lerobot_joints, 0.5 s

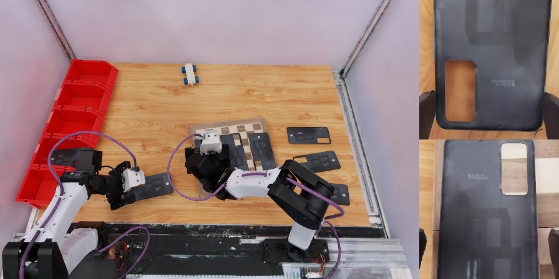R joints 59 100 47 11 43 32, 297 -19 54, 86 11 -49, 13 -99 0, 91. L joints 1 55 26 -43 37 72, 176 233 47, 25 -60 -76, -96 -26 -12, 76. Camera -157 -26 992, 49 0 -87, 2 -100 1
{"right_j1.pos": 58.6, "right_j2.pos": 100.2, "right_j3.pos": 47.1, "right_j4.pos": 10.7, "right_j5.pos": 42.7, "right_j6.pos": 32.3, "right_grip.pos": 99, "left_j1.pos": 1.2, "left_j2.pos": 55.5, "left_j3.pos": 26.0, "left_j4.pos": -42.7, "left_j5.pos": 37.1, "left_j6.pos": 72.5, "left_grip.pos": 82}

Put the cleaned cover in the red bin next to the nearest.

{"right_j1.pos": 58.6, "right_j2.pos": 100.2, "right_j3.pos": 47.1, "right_j4.pos": 10.7, "right_j5.pos": 42.7, "right_j6.pos": 32.3, "right_grip.pos": 100, "left_j1.pos": 4.8, "left_j2.pos": 46.9, "left_j3.pos": 29.1, "left_j4.pos": -43.7, "left_j5.pos": 33.0, "left_j6.pos": 48.3, "left_grip.pos": 68}
